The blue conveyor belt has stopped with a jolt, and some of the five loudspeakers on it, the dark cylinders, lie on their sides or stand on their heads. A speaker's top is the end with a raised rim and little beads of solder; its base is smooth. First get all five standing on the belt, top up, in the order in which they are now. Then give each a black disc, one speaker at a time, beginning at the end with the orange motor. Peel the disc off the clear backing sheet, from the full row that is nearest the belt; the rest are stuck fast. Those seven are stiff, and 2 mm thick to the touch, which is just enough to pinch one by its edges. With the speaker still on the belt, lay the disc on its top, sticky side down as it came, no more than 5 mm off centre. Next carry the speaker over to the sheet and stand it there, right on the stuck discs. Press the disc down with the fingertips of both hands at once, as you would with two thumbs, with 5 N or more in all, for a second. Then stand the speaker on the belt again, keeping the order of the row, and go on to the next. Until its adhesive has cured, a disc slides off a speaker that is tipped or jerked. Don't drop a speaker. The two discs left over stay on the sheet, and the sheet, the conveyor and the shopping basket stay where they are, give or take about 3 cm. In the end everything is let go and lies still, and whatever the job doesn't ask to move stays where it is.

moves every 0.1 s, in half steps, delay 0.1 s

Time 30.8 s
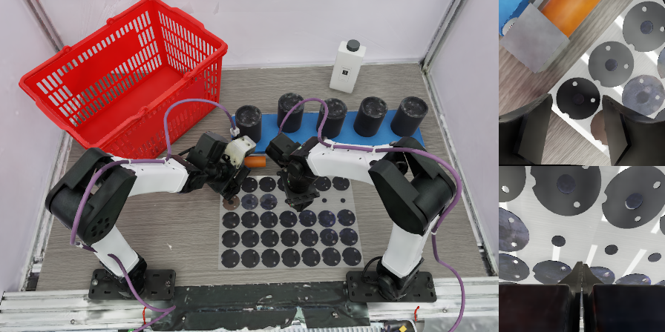C561 R528733349500599514597497525000 L484734369545578543569500428050

R505508491 L489506501499500504494
R504508493 L491506501499500504494
R507508492 L492506499499500504494
R506508494 L497488503504500499504
R506508494 L502472507508500496500
R505508491 L499446508510498495500
R505508491 L497422509513498494500
R505508491 L495378520512490496500
R506508494 L503340535515482494500
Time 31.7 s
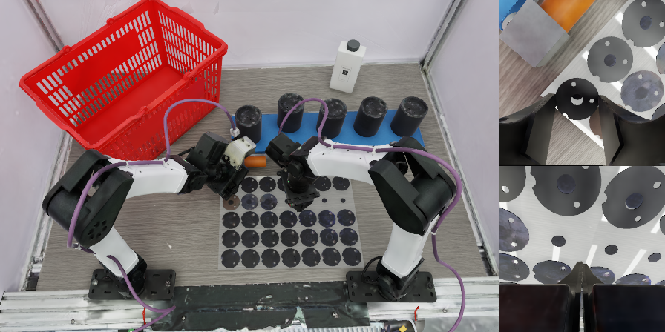C561 R528733349500599514597497525000 L482732368543579543570502428046

R498494499502500501500 L516308565515468494500
R492478506506500506500 L522298579515458492500
R491454508509500510500 L521310587508452494500
R490430509514500513500 L521332587501452496500
R506396506516496514500 L528386604492454497500
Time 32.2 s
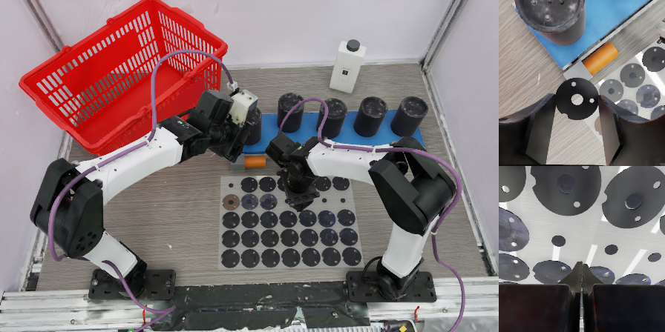C561 R528733349499599514597497526000 L487700383536573558582505443046

R522368503520494511500 L534426617491454495500
R563356496525488508500 L533476608494464492500
R597354493528484505500 L529502596502472488500
R617356491532484505500 L504518552503482492500
R625366479531484502500 L494514523503488492500
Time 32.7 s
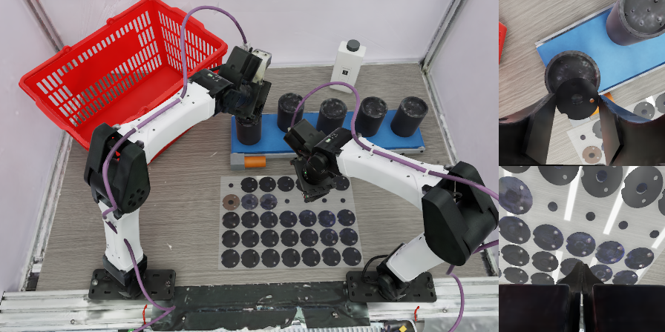C561 R536713349491596525596501528000 L495697402523578559592503460046

R598398478524486498500 L499482515510492491500
R571424484518488498500 L500472513510494489500
R537454489510490497500 L501462515512496489500
R516468497506490500500 L502456518512496489500
R505468504508492503500 L503458516512496489500
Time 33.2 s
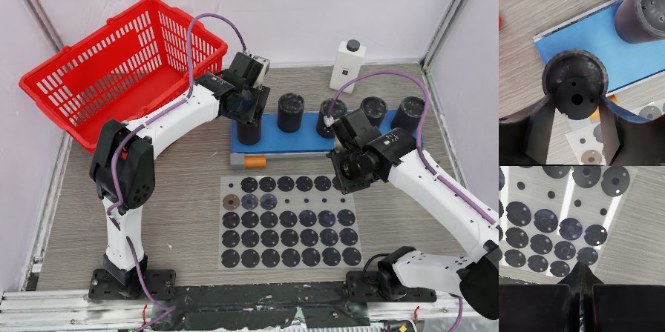C561 R552700346491593535595498531000 L494702402520579557593503463046

R500468506511494504500 L501458515512496489500
R497466508511496504500 L501460515511496491500
R497466509513498504500 L501462511511498493500
R495468509511498506500 L500466506508498494500
R497472509511498506500 L501470503506500494500
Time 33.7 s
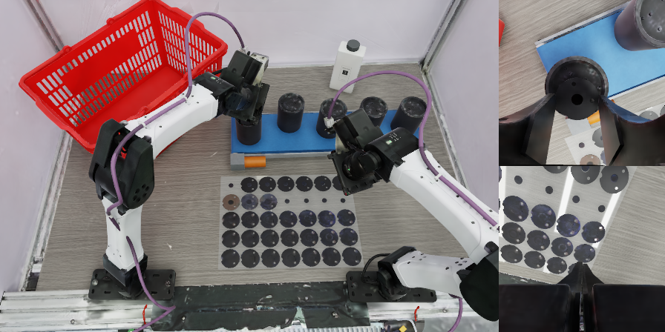C561 R552699346490593535594497533000 L494701404521577560593502464046

R496484507507498504500 L501480503
R499496504 L500492500
L501504498
L503508499
L503508497
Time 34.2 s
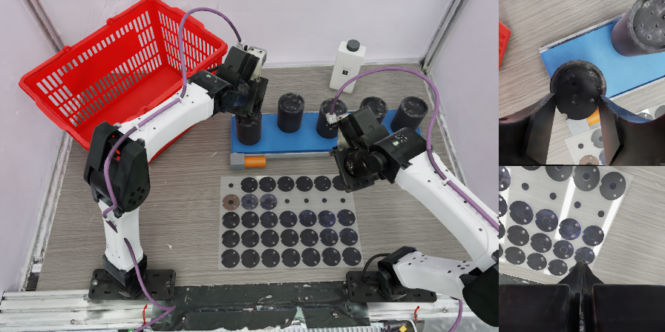C561 R552696346488592538594498534000 L494696404523575563594501465046

L503508497
L503508499
L503508499
L501508498
L501506498
L501506498
L500516506494500504500
L500524513491500508500
L501530515491500508500
L500532513492500506500
L498528506494500506500
L499520502494502504500
L499514502
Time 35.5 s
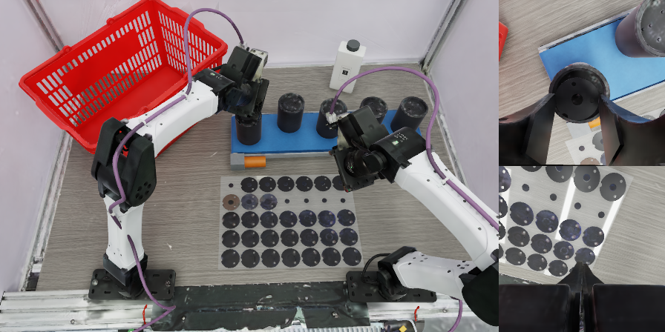C561 R552696347488591539594498534000 L495700406521577560594502465046

L499512502
L499510504
L499508504
L499508504
L501508504
L499504502
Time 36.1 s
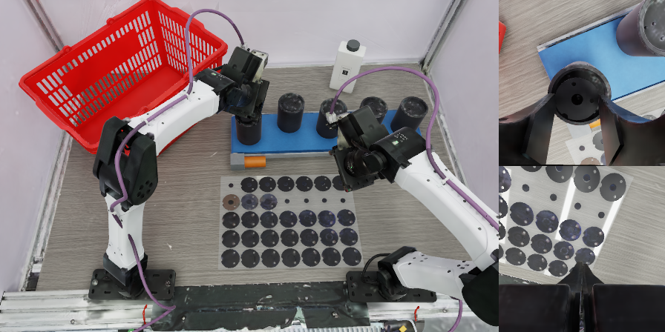C561 R552696347488591539594498534000 L494702406520578559594502465046

hold
hold
L500496500
L502496501
L502496501
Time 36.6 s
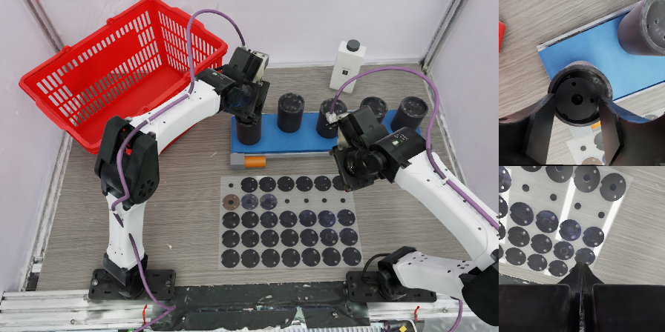C561 R552696347488591539594498534000 L494702406520579558593503464046

hold
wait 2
L504498499
L510498497
L510498497
L508500496
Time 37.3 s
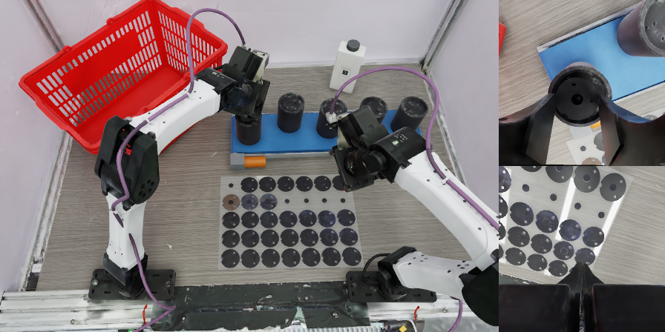C561 R552696347488591539594498534000 L495702407520578559593502464046

L506504496
L506504496
L506504496
L506504496
L503504497
L503504499
L503504499
L503504499
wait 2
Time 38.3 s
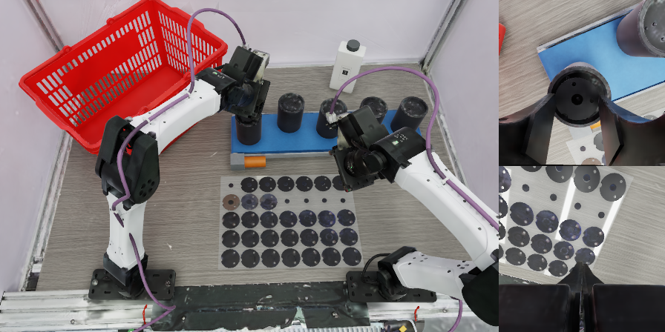C561 R552696347488591539594498534000 L495702406520579558593503464046

hold
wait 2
L499500502502498501514
L500500500502500501507
hold
hold
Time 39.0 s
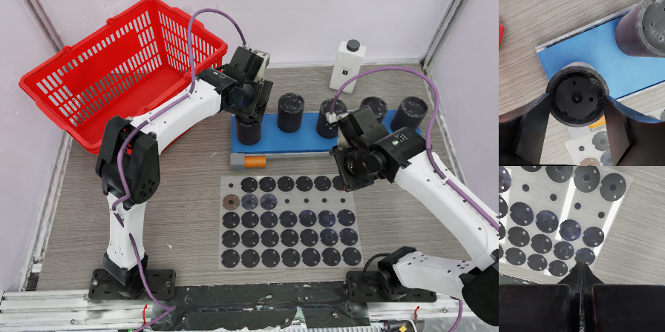C561 R552696347488591539594498534000 L495702406520579558593502465055

hold
hold
hold
hold
hold
